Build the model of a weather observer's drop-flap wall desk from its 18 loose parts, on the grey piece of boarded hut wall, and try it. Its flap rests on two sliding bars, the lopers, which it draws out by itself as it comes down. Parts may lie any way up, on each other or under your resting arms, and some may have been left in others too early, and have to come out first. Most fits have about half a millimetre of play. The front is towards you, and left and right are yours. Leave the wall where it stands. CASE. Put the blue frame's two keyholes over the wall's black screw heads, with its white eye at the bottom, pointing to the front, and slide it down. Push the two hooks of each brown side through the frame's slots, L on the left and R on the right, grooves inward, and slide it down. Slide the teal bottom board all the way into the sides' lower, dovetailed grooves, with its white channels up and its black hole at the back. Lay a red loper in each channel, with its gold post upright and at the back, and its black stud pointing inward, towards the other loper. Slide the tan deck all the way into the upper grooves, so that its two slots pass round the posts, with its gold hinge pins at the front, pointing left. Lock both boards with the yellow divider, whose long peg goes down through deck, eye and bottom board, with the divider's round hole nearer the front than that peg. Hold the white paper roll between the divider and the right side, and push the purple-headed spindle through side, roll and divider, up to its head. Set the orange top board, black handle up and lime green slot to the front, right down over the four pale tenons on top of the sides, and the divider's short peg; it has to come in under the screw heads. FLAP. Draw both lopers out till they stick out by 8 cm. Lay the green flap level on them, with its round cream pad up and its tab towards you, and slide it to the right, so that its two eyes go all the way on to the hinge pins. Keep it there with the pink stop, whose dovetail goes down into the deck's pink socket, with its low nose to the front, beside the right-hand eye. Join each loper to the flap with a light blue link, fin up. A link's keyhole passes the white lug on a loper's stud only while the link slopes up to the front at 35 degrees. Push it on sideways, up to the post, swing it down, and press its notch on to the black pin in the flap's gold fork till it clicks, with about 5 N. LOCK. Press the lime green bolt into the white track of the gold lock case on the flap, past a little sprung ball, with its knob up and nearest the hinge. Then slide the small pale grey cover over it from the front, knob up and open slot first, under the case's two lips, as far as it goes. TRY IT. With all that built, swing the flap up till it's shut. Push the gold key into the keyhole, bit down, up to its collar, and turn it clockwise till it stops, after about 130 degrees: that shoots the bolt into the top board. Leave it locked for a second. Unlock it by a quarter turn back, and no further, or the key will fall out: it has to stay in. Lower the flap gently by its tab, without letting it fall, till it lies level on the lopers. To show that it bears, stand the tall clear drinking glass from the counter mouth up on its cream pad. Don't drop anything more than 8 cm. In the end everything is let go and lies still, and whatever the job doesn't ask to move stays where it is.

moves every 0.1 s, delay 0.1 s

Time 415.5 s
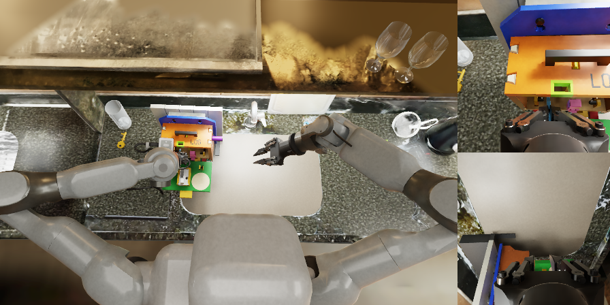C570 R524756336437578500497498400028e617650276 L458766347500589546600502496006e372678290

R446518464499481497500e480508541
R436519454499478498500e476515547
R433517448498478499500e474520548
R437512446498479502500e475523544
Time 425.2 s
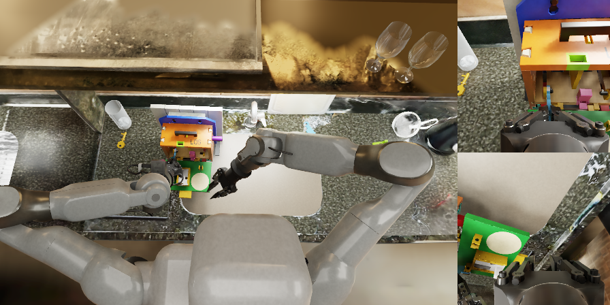C570 R486765307444578473541497409028e603662302 L453770343503579561600500494006e366681280

L499504498
L499504498
L500504497
L500504497
L500502499499500500490
L500500500
L500500499500500500514
L500500499500500500510
L500500500500500499507
L501497504
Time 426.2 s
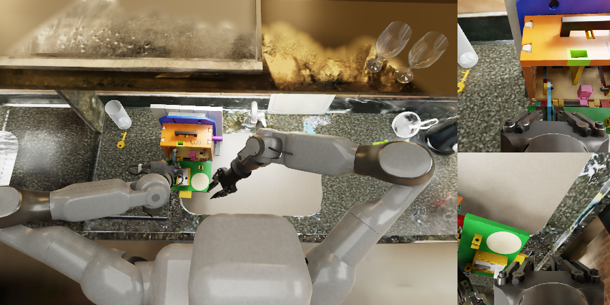C570 R486765307444578473541497409028e603662302 L453771342503580560600500494015e366681280

L501497504
L501496504
L501494501
L500492498
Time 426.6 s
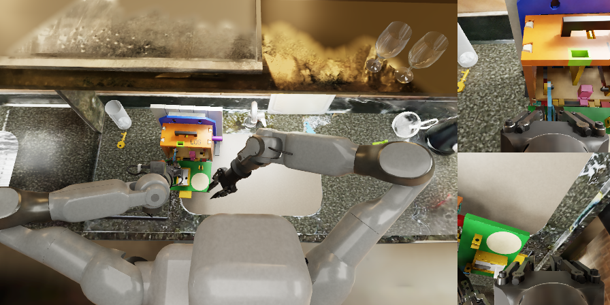C570 R486765307444578473541497409028e603662302 L453771342504580560600500494015e366681279

L500486493
L500482490
L501487494
L501495499
